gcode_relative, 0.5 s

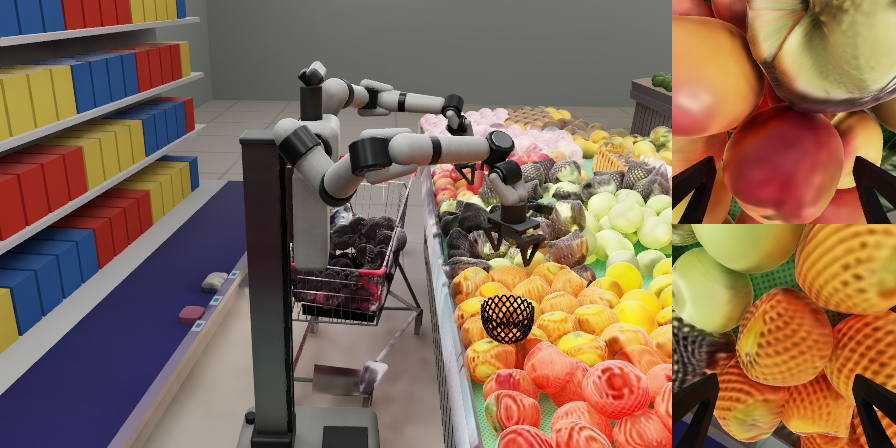R 507 -337 68, 8 10 -99, 56 -83 -4, 89. L 545 349 55, 30 -11 -95, -46 -89 -4, 89. Base. Camera 149 -1679 628, -3 94 -34, 100 3 0

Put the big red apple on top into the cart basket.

T1 G91 G1 X0.1 Y0.7 Z-5.9 A0.0 B0.2 C0.0 S89.2
T2 G91 G1 X2.3 Y-0.9 Z-8.1
